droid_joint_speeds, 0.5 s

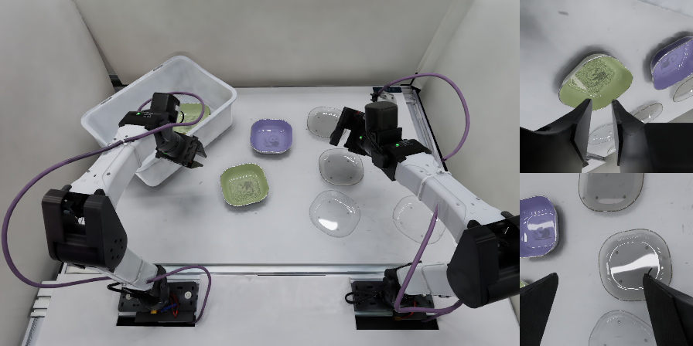R joints 15 79 57 -15 8 27, 384 -211 182, 80 6 -59, -14 -95 -29, 83. L joints -9 91 75 -53 3 -77, 342 207 156, 34 -11 -93, 86 -36 36, 22. Camera -124 22 856, 51 2 -86, 0 -100 -2

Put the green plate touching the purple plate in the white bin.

[0.00, 0.00, 0.00, 0.00, 0.00, 0.00, 0.00, -0.32, -0.26, -0.53, 0.29, -0.05, -0.25, 0.73]
